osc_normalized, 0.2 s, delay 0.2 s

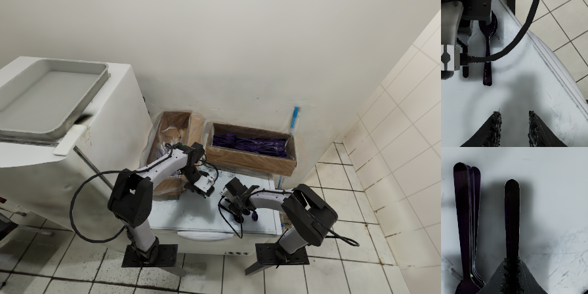R 216 -91 51, 24 13 -96, 78 -61 11, 7. L 216 52 180, -34 -43 -84, -78 62 0, 23. Camera -116 12 940, 62 -3 -79, -1 -100 3

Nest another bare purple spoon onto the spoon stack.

[-0.003, -0.002, -0.003, 0.000, 0.000, 0.000, 1.00, 0.000, 0.000, 0.000, 0.000, 0.000, 0.000, 0.49]
